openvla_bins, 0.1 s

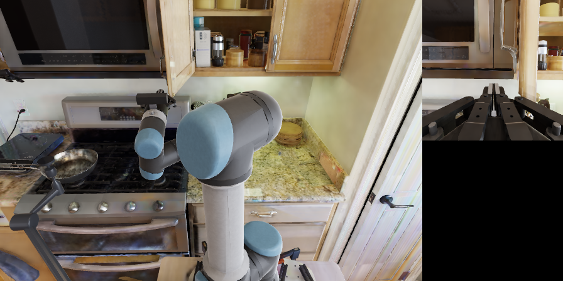R -185 -170 887, -4 -65 76, 100 -3 4, 1. Camera 820, 0 -86 -52

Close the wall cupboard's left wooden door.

136 129 127 128 131 130 0
